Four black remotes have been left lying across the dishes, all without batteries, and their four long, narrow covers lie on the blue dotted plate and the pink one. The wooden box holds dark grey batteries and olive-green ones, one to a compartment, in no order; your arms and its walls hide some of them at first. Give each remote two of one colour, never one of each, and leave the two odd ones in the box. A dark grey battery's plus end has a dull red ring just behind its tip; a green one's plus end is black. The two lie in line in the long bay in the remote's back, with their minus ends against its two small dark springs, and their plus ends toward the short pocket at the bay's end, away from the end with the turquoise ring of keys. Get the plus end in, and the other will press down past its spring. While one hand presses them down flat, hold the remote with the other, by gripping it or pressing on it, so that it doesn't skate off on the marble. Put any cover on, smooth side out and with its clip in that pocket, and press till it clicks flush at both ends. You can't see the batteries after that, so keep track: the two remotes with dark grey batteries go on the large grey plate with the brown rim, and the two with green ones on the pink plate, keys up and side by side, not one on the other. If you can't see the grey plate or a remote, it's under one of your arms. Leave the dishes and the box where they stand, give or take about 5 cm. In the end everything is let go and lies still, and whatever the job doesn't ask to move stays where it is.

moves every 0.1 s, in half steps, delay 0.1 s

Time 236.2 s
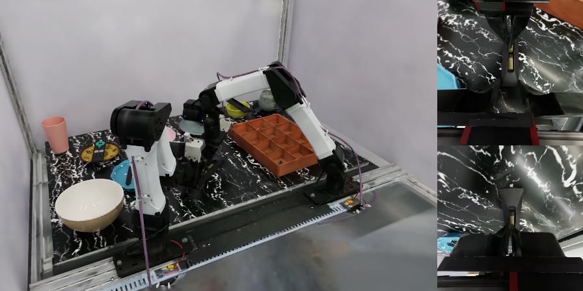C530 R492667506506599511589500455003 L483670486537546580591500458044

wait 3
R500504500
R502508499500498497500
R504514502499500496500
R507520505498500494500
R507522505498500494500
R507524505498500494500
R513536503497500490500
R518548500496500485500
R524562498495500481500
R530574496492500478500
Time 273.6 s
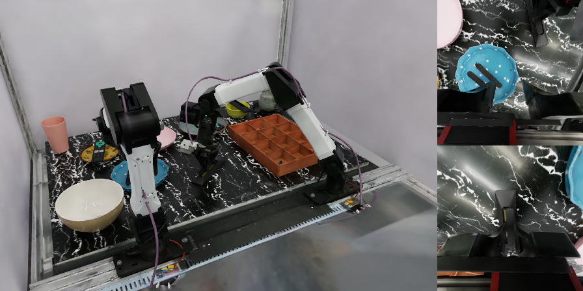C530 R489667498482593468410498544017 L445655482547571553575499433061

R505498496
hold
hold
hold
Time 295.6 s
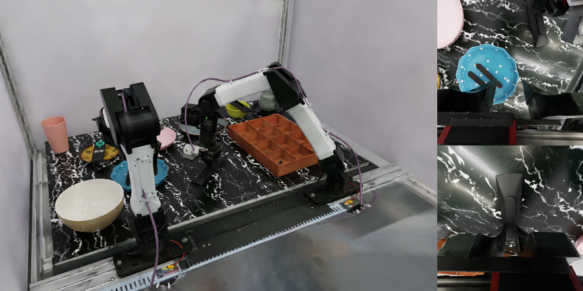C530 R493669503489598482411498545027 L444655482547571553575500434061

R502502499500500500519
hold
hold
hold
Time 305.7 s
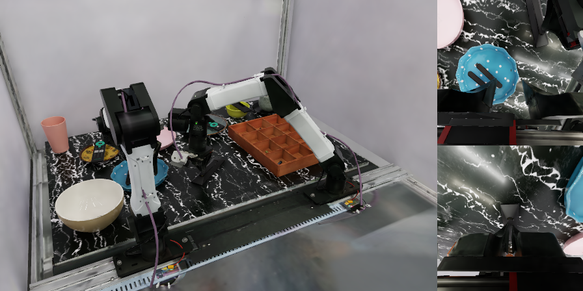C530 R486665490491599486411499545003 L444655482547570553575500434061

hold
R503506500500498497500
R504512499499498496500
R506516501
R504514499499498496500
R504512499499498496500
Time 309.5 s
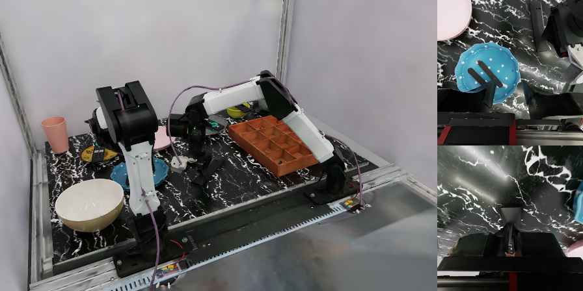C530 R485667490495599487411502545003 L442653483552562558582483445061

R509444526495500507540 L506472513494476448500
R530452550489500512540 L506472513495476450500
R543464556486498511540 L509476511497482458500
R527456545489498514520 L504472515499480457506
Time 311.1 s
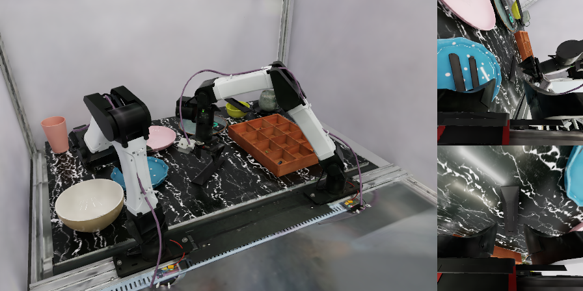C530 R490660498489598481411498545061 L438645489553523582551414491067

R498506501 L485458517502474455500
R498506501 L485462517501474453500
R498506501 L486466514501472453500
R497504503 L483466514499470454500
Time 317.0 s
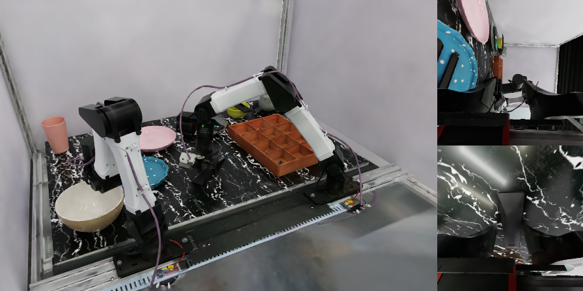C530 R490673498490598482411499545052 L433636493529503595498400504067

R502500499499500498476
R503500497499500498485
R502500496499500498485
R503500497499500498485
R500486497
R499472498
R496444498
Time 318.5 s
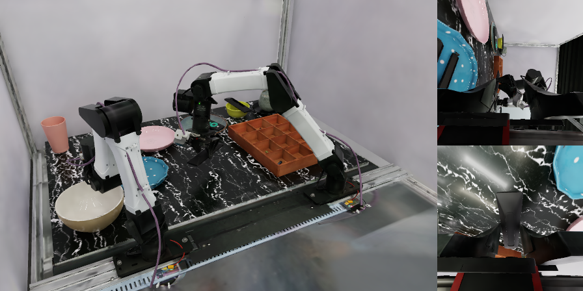C530 R488655503487596474415503553044 L433636493529503595498400504067

R500464490453536499490
R497460487453536502490
R491450486453538505490
R489448486451538506490
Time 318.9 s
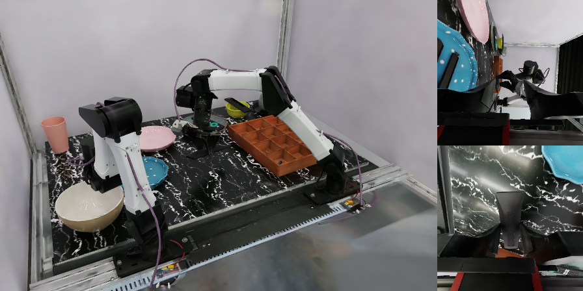C530 R488655505482589457428518567044 L433636493529503595498400504067

R489448486451538506490
R487448487449538508490
R487448487449538508490
R484444487449538508490
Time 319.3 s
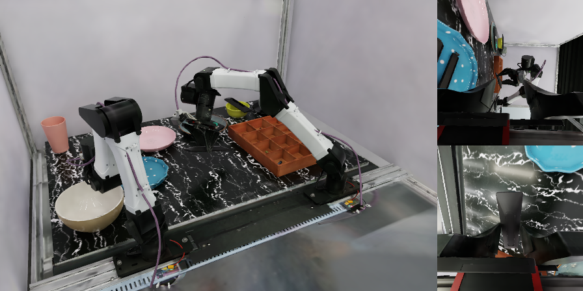C530 R488653507474580446440531574044 L433636493529503595498400504067

R481442490451538509490
R478440489451540509490
R478440492451540509490
R477444493449540510490
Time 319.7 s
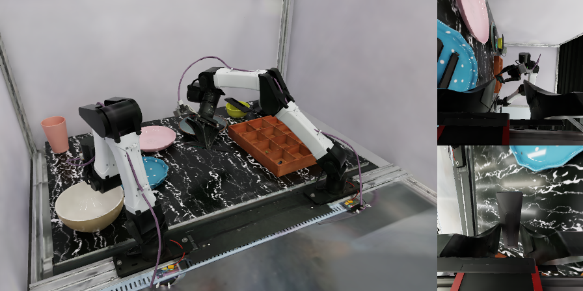C530 R487651509463568437455546576044 L433636493529503595498400504067

R476446496450538512490
R475442497452538513490
R472432500454540517490
R468422502455540518490
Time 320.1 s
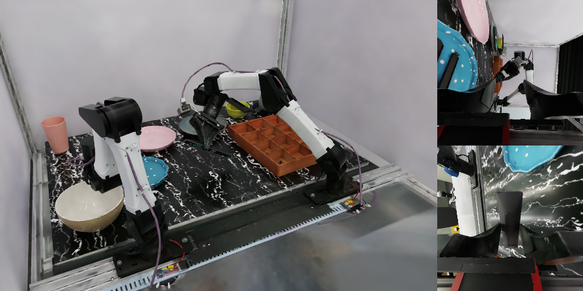C530 R487654510451554431475567570044 L433636493529503595498400504067

R465406505458540521490
R464392509466536528490 L526500513
R464392509469532528490 L553498524
R466394509473528527490 L576496534
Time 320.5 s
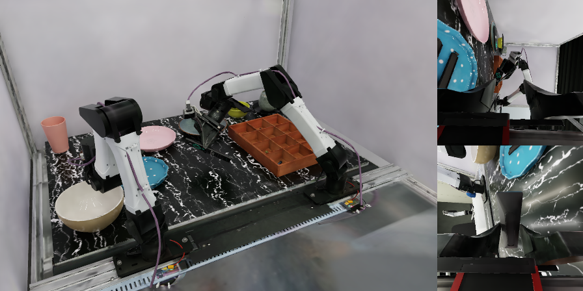C530 R486653511439544434489578562044 L437637494531504595498400505067

R466400509473526527490 L577490538
R472404510475524526490 L568484540505492503500
R475404510476524527490 L562486542505490503500
R473400514479522528490 L561488543505488503500
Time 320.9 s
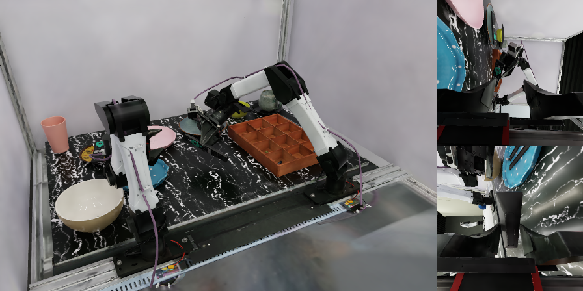C530 R484652512429535439498586551044 L453636499535505593498400506067

R473396514480522529490 L562486545507488502500
R471394516480520529490 L561486543507486502500
R476394515483518529490 L557484544507486502500
R479394515487516529490 L547482542507486502500
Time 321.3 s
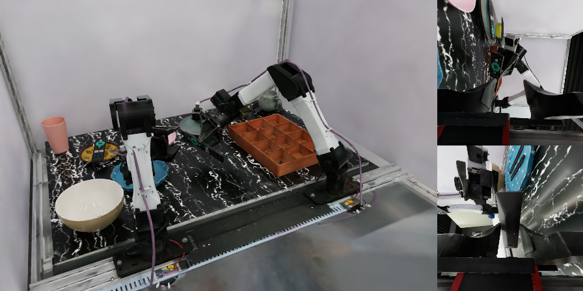C530 R482651514420526446505592538044 L467637504536505593499400506067

R482396512491512528490 L534482542507486502500
R485396510496510527490 L523482541508488501500
R487400506500506526490 L516482539508488501500
R490406503505504525490 L506486533506490501500
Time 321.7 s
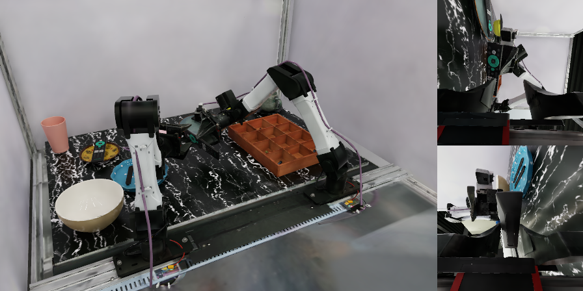C530 R481648516415519451506596527044 L474636508534505594500400505067

R491406508498512523490 L497488525506492501500
R492408512489520522490 L492488522506492501500
R490408516482528522490 L490490519506494501500
R485404523481534521490 L491490518506496501500
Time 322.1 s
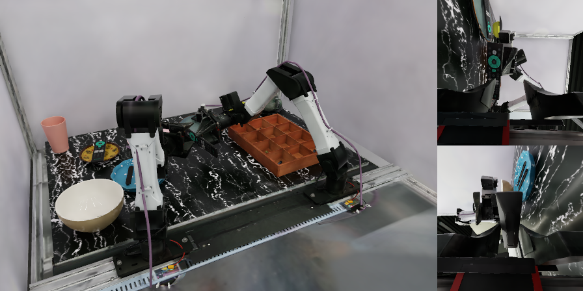C530 R481647517410514458508599514044 L474636509531504595500400505067

R483404524489528522490 L494490518
R483406524489530522490 L496490514
R483410524486532521490 L496490508
R488418520491528520490 L497492503
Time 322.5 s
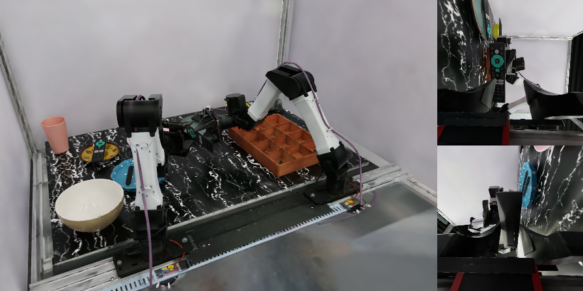C530 R479644519406510467509600502044 L474635510531504595500400504067

R490420513498520520490 L498492501
R490420510506512521490 L498494501
R492426506511508520490 L500494500
R494430502514506520490
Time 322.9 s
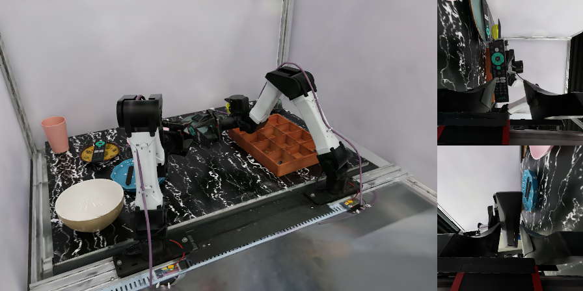C530 R479642521404507474509599495044 L474635511530502595500400502067

R494432499514504520490
R497434500515504519490
R499442498513502516490
R499462498510500510490
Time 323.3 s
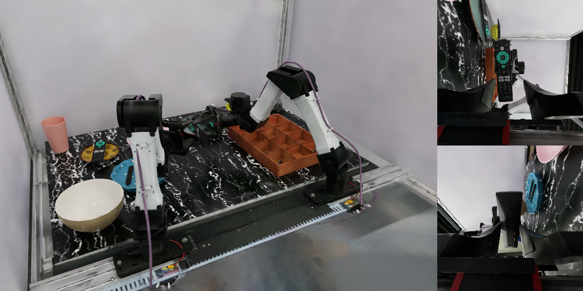C530 R478636521403502476503600499044 L474635511530502595500400502067

R499488498504500505490
R497508500
R497514500
R497516500
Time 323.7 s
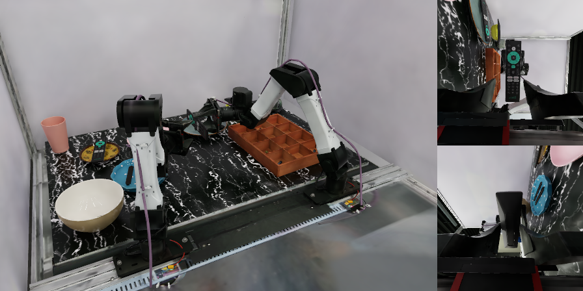C530 R479632521403500476499600502044 L474635511530502595500400502067

R498516501
R498516501
R497516500
R497516500
R497514500
R498512501
R500506500
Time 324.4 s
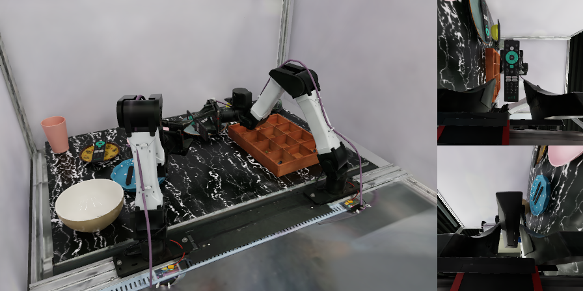C530 R478634522403500476500600501044 L474635511530502595500400502067

hold
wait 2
L508500504
L518500509
L516500507
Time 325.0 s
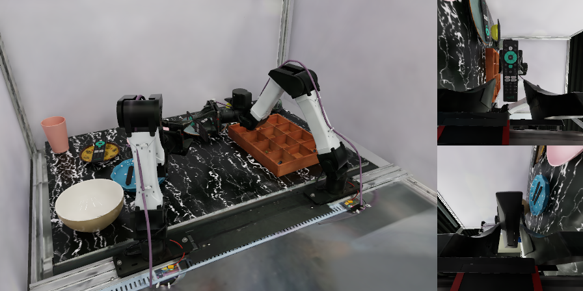C530 R478634522403500476500600501044 L474635511530502595500400502067

L520500509
L517504512
L517506512
L519508513
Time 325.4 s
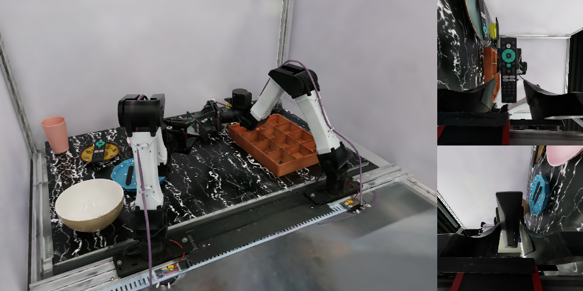C530 R478634522403501476501600501044 L477633512531500595500400500067

L517512512493498501500
L519516513493498501500
L514518511493498501500
L509518508493498501500
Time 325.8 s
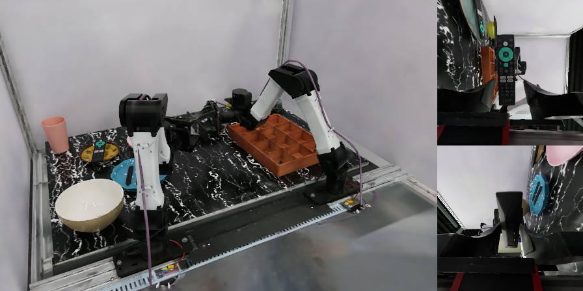C530 R478634522403501476501600500044 L480632513531500595500400500067

L503520507493498501500
L502522506493500501500
L502522506493500501500
L504522505493500501500
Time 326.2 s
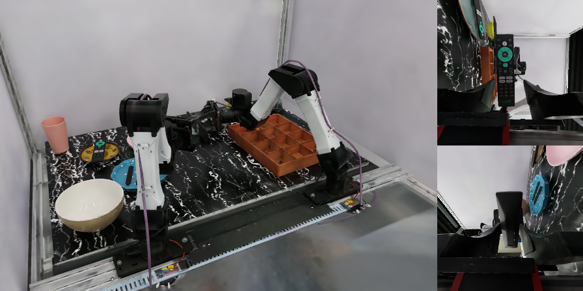C530 R478634522403501476501600500044 L480632513530500595500400500067

L503520503493500501500
L503514503493500501500
L501508502
hold
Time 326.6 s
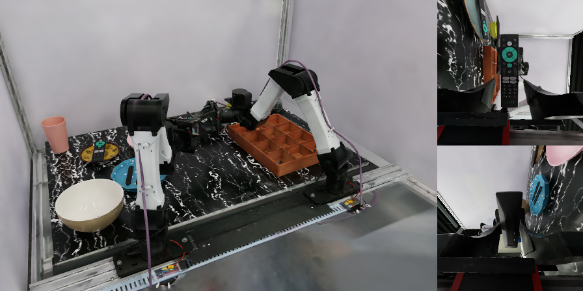C530 R478634522403501476501600500044 L481635514530503595500400503067

hold
hold
L499496498
L499496498
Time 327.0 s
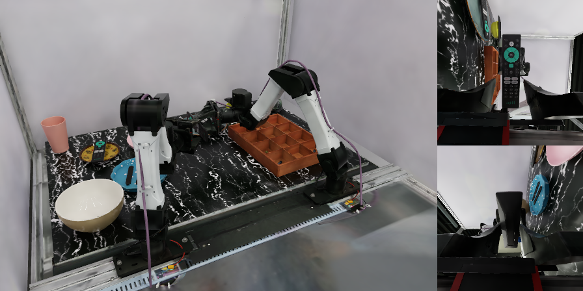C530 R478634522403501476501600500044 L481635514530504595500400504067

L500496500
L500496500
L500496500
L500496500
L500496500
L500496500503500500462
L500496500503500500462
L500496500503500500473
L499498498501500502486
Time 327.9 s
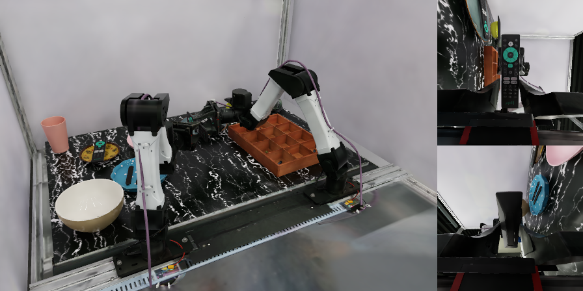C530 R478634522403501476501600501044 L481635514530504595500400504044

L499500498501500502486
L499500498501500502486
L499500498
L499500498
L499498498
L499498498
R500498500500500500522 L502498499
R500498500500500500522 L502500499
R500498500501500502519
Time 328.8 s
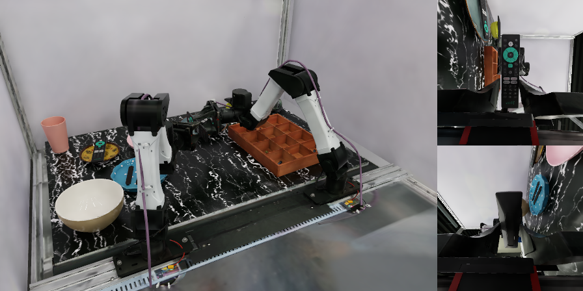C530 R478634522403501476501600500063 L481635514530504595502400503044

hold
hold
hold
hold
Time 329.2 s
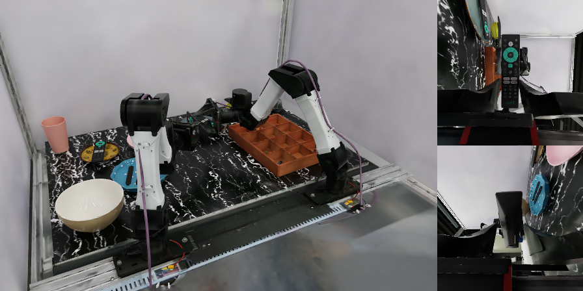C530 R478634522403501476501600500065 L481635514530504595502400503044

R519500510
R539500520
R558500530
R572502534
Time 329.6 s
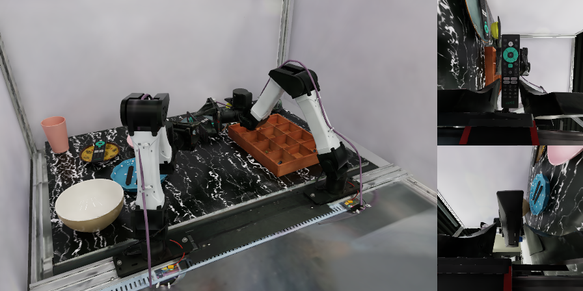C530 R482635524403501476501600500065 L481635514530504595502400503044

R568498555510504490500
R559494566522506482500
R540494555522504480500
R533498563527506476500 L483504514496502511490
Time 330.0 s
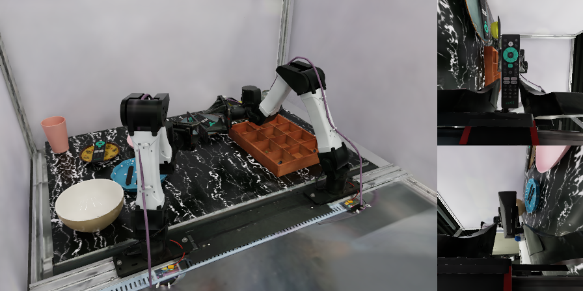C530 R490634532402506481505600506065 L481635514530504595501400503044

R533512569527506470500 L466508531492506522490
R531524557520506471500 L465510533492506522490
R539524567522508467500 L460504540490508532490
R545524572525512464500 L467508535486512540490
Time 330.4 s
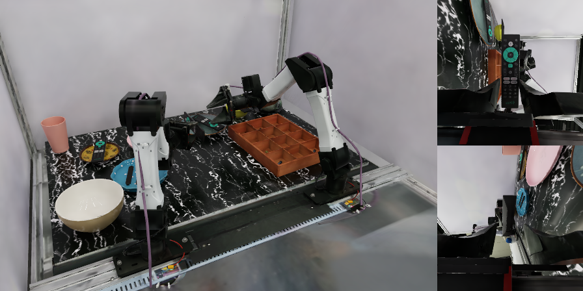C530 R492634541403519485516597519065 L476636518530509595507400507044

R539516561522510470500 L477510526486514537490
R543518568525512467500 L470504527486514543490
R545526569522512464500 L469506525485514545490
R539522558519510469500 L474506521486514540490
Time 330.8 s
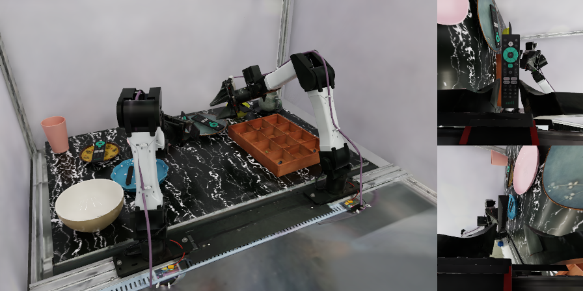C530 R496634552406532494529591531065 L472639523531521593524404514044

R544528570522510467500 L466504522486514543490
R549546573520512461500 L465508521484516544490
R543548563514510466500 L470504517485514538490
R547548570517512463500 L465504521484514541490
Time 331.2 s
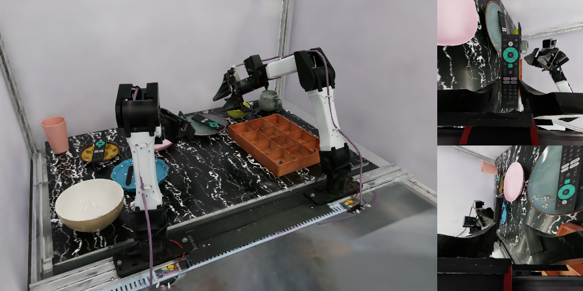C530 R501632564410544506542580543065 L467638529530533590544412518044

R551550572518514462500 L462518520481514544490
R543546563515510467500 L466522515481512536490
R547542570518512465500 L460528520479512540490
R552542576518512462500 L455540518474512544490
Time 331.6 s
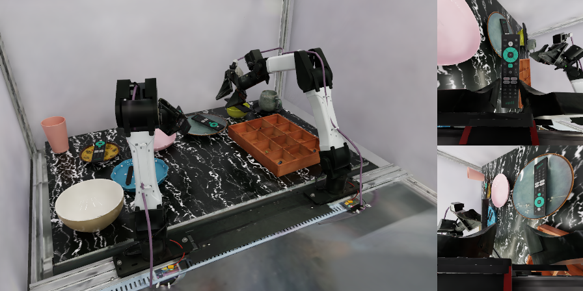C530 R504634572416553515553570548065 L465637532528540587557420519044

R546540566515512467500 L459536516476510537490
R551542572518512465500 L453532518477510542490
R556546576518514462500 L450534515476510543490
R547540567515512467500 L454530514479508538490
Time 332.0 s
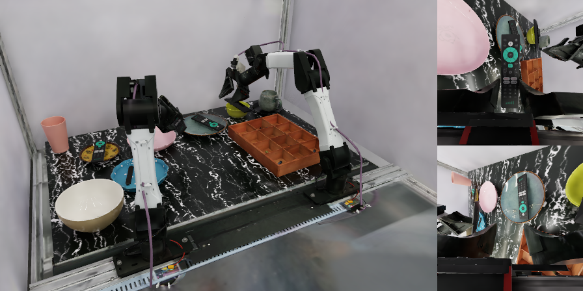C530 R508635582425560527564556553065 L460640537524552582571433522044

R552540574518512465500 L452528513476510540490
R558542574519514464500 L450530512476510543490
R551538566515512467500 L455526511476508537490
R554538572518514465500 L453526512476510540490
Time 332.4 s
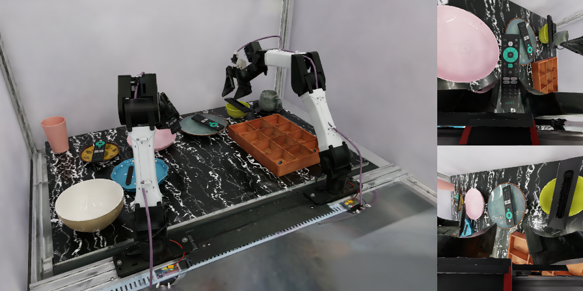C530 R512636593434564539573540556065 L455641542516561578583449523044

R559538579519514464500 L454530509473510543490
R551538566518512468500 L459526507476510537490
R556540573518514465500 L458526508476510540490
R560542577519516464500 L455528505473512543490
